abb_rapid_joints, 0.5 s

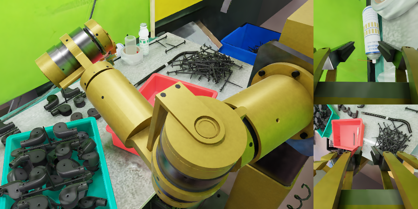R joints 18 58 38 -89 109 114 65, 314 -185 327, 4 39 -92, 36 -87 -35, 24. L joints -13 84 69 -54 10 2 -90, 769 27 62, 71 -43 -56, -61 2 -79, 64. Camera -78 635 670, 48 -56 -67, -76 -65 1
T_ROB_R: MoveAbsJ [17.6,58.3,37.5,-88.6,109.2,114.1,64.9], vmax, fine, tool0;
T_ROB_R: g_MoveTo 24.5;
T_ROB_L: MoveAbsJ [-12.7,83.9,69.4,-53.6,10.3,2.2,-89.7], vmax, fine, tool0;
T_ROB_L: g_MoveTo 64.1;

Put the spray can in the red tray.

T_ROB_R: g_MoveTo 25.1;
T_ROB_L: MoveAbsJ [-8.8,84.1,67.4,-48.4,6.3,0.2,-84.5], vmax, fine, tool0;
T_ROB_L: g_MoveTo 64.7;
